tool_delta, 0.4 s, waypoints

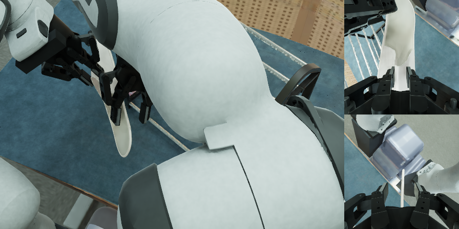R -80 680 461, -15 84 -52, -88 -36 -32, 47. L -162 674 557, 52 85 -3, -83 50 -25, 19. Camera 1013, 0 83 56, 100 0 0

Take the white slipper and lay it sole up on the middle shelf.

R501504527498496502501 L500500500500500500481
